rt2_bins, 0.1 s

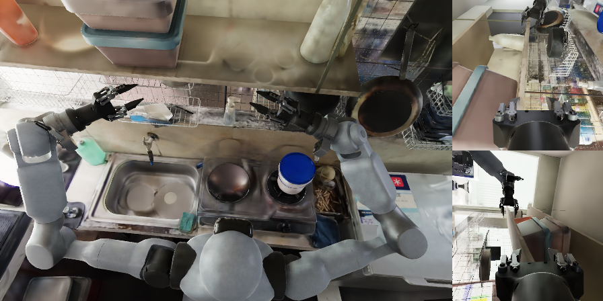R 410 -39 794, 20 94 26, -13 -24 96, 55. L 419 316 771, 64 -77 1, -4 -5 -100, 55. Camera -81 17 1282, 53 3 -85, 8 -100 2

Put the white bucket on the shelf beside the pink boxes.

0 129 114 115 131 124 124 97 130 111 114 131 130 126 95
